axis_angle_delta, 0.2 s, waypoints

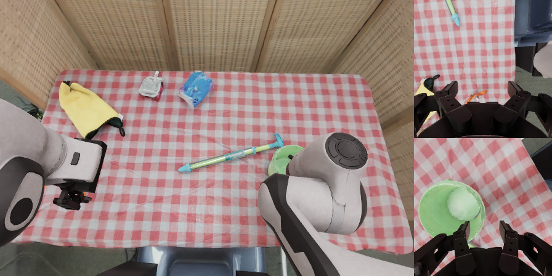R 394 -266 165, 4 -3 -100, -85 53 -5, 50. L 331 248 311, -1 0 -100, -100 2 1, 85. Camera 243 -29 861, 36 2 -93, 7 -100 1

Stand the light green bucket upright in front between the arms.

right position: 0.3 -0.1 -5.7; rotation: -0.25 0.05 -0.97 1.5; gripper: 5.0
